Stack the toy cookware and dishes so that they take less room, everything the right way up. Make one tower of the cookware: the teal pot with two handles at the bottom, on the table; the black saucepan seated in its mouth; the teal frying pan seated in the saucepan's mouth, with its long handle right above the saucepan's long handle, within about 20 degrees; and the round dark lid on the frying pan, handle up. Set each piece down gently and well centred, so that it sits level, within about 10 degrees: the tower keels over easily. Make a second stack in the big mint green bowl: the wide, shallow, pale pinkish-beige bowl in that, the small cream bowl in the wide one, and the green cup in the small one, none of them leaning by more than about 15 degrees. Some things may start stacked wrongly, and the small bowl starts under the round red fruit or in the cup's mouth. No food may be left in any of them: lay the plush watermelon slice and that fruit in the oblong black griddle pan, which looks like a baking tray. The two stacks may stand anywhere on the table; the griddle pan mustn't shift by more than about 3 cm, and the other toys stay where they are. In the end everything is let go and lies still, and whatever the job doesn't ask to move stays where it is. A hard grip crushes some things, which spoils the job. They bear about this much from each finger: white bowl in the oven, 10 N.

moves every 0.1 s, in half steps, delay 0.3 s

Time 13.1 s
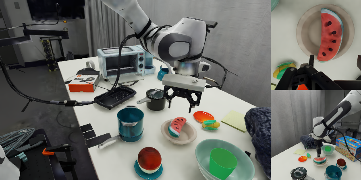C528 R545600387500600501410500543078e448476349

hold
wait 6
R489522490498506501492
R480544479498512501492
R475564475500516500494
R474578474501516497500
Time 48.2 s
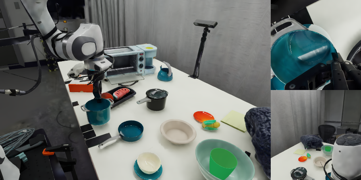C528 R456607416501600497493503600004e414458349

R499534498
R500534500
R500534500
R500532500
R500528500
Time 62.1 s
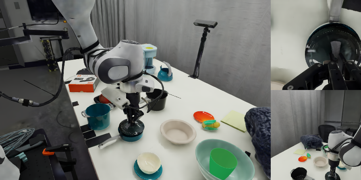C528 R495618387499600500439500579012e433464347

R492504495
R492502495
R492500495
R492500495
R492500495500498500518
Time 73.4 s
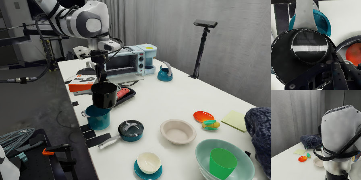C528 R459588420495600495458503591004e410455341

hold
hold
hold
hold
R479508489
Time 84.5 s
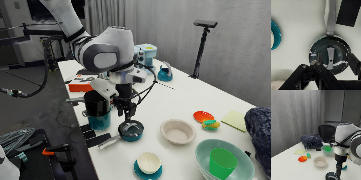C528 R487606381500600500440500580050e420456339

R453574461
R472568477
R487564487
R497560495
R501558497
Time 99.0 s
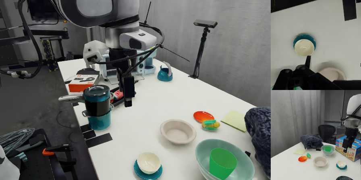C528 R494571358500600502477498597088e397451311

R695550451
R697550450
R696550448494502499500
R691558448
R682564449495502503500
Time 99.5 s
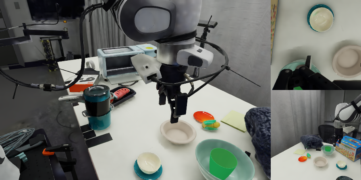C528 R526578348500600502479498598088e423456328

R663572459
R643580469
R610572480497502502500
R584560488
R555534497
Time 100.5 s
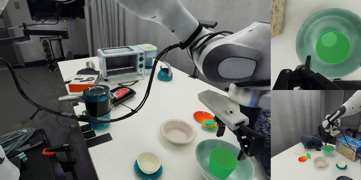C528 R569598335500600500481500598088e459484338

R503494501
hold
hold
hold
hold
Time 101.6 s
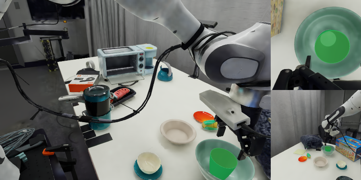C528 R569600335499600500481500598088e460485338

R496534500
R497522499
R497520499
R498518501
R498520501
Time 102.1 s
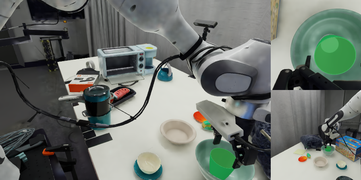C528 R568608335498600499482500598088e462488339

R498522501
R500522500
R500522500
R500516500501496494500
R500510500501496494500
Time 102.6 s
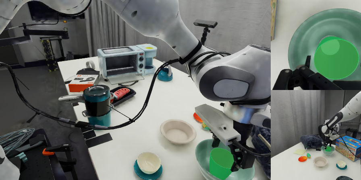C528 R568611335498600499482500598088e463490339

R500506500501496494500
R502502499501498494500
hold
hold
R496500500
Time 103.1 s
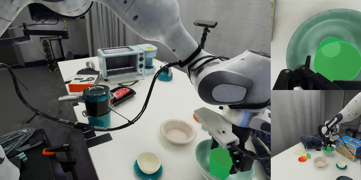C528 R568614335498600499482500598088e464491339

R494498501
R494496501
R494494501
R496492500
R497492502
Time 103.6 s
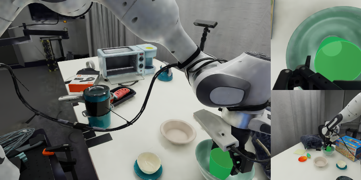C528 R568615335500600500481500598088e464491339

R497494502
R497498502
hold
hold
hold
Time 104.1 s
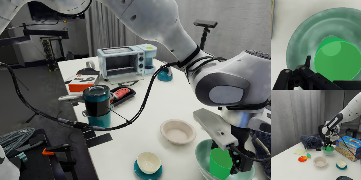C528 R568614335500600500481500598088e463490339

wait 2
R502500499500500500460
R502500499500500500460
R502500499500500500460
R502500499500500500460
R502502499500500500460
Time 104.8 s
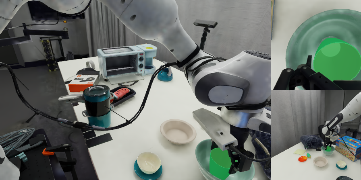C528 R567614335500600500481500598081e463490339

R502502499500500500460
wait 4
R502476499
R502450499
R502406499
R496370498
R471342492498494504490
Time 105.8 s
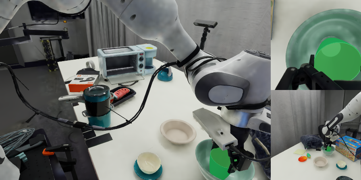C528 R568613335500600500481500598077e463489339

R449328486496488505490
R402352478496484505490
R360378471496480505490
R329448466496478505490
R315502466496478505490
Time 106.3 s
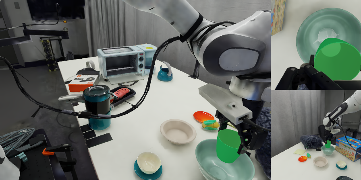C528 R568590335502600502478499598077e455479336

R341572471497478502490
R373620477497476499490
R411634482496478498490
R439630488496480498490
R465600493498488497490
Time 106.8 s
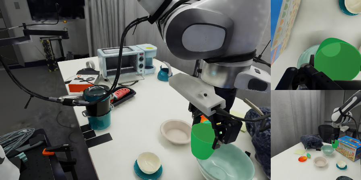C528 R543586330499600502466498594077e439464331

R482576494500492496490
R499544494
R507520496
R511506498
R512500500
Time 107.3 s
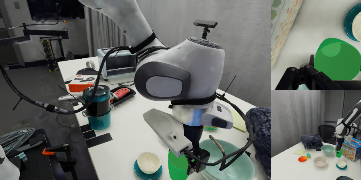C528 R531607328499600500456499590077e441465333

R512500500
R511500498
R509500499
R506500499
R504500500
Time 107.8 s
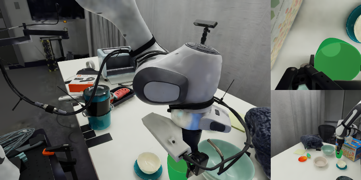C528 R531608328500600500456500590077e443466333

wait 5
R503514501
R502524499
R502530499
R502526499
R502522499
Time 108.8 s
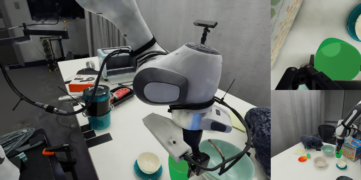C528 R532608328501600500456500590077e443466333

R503520498
R504518500
R503518498
R502520499
R502516499
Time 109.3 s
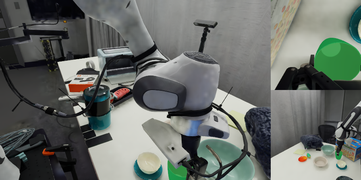C528 R532613328500600500456500590077e445469334

R503510501
R503504501
hold
hold
hold
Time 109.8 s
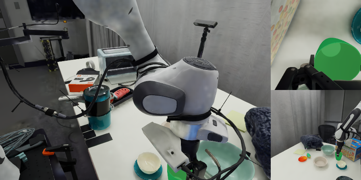C528 R532616328500600500456500590077e447470334

hold
R500502500498500501514
R500502500498500501511
R500502500498500501511
R500500500500500500506
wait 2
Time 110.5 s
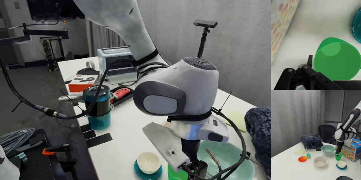C528 R532616328500600500456500590085e447470334

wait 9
R500474500
R500450500
R498414508492502498500
R495386515482504497500
R493390561467506492500
R491408604454508486500
R489446643445510482500
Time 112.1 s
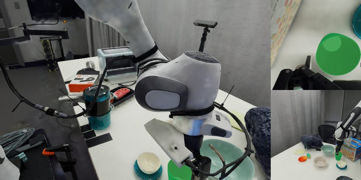C528 R534610328502600498455503589088e445468335

R492476660438512479500
R505494657433512475460
R526504649429514473460
R540508642426512468460
R552510642425512466466
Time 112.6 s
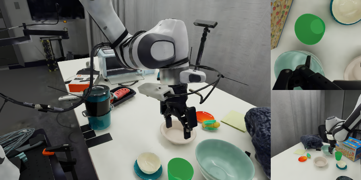C528 R533597352511595470459532586086e434466347

R558514636427510465475
R557520631430508466485
R556526614438506468495
R551532598446504470500
R546532575459504476500
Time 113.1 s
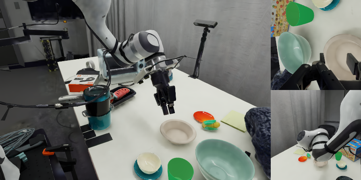C528 R533599382521573435471568567042e432484374

R541528559470502481500
R535514537482502485500
R529500520489504490500
R520488506493504493500
R514482501496504493500
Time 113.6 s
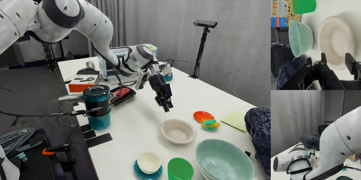C528 R538607399528551419480586547040e435513389

R509482499497504495500
R506484499495504496500
R504490500
R503496498
R503500498
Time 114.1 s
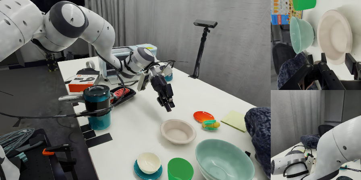C528 R540607400529549417483587545040e437520389

hold
R503498498
R502496499
hold
hold
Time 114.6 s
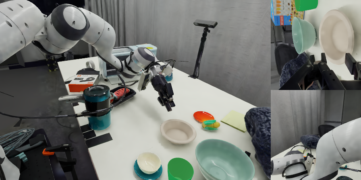C528 R540606400528547416484588544040e438522389

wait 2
R493522497
R487544494
R483566492
R480582491
R487570487
R495554484506498501500
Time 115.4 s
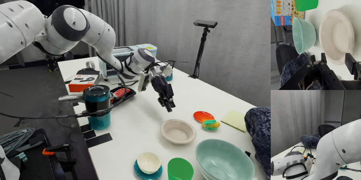C528 R540608400528546416485589543040e438523389

R504532479507498500500
R507518472508498502500
R508510471507498503500
R506504471507498503500
R501500478507498503500
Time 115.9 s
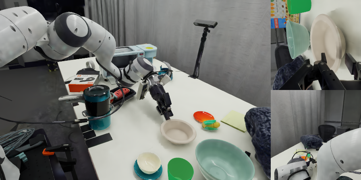C528 R539617396529544415486590542040e438527389

R497496483507498503500
R496492486503498501500
R496488486500498500500
R496484486497498499500
R495482484494498499500
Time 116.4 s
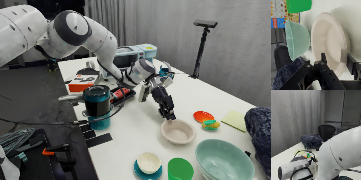C528 R541618392529544415486590542040e439526389

R493480485492500498500
R491480485492500498500
R491480485490500499500
R492480484489500497500
R492480484489500497500
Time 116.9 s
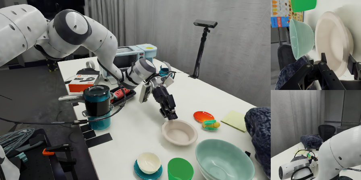C528 R542616391530541414487591539040e439526389

R495480484488498496500
R495480484486498497500
R495482484486498497500
R494488487489500497500
R495494491493500500500
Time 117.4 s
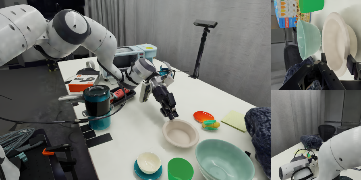C528 R542612389530536412489593534040e438526389

R497496495
R496498498
hold
hold
hold
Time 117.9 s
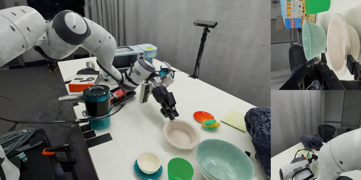C528 R542610387530531410490595530040e437527390

hold
hold
hold
hold
hold
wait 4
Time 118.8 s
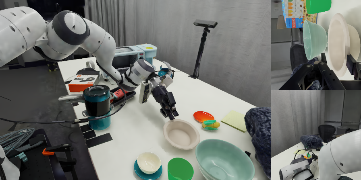C528 R542610387531530410490595529040e437527390

hold
R500500500502500499462
R500498500502500499462
R500500500502500499466
R500500500502500499475
R499500503503500501485
R501500502503500501495
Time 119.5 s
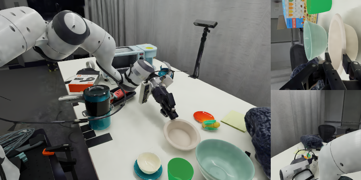C528 R542610387531530410490595528022e437527390

hold
hold
hold
hold
R500504500
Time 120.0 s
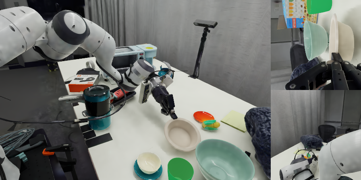C528 R542610387531530410490595528002e437527390

R498504501
R498504501
hold
hold
hold
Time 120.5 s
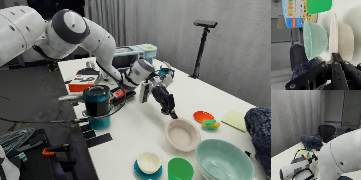C528 R542610387531531410490595529002e437526390

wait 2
R498480501
R498456504
R498424504
R496400505
R497384502
R494378499494498499498
R499382484493500500498
R504386469490500499498
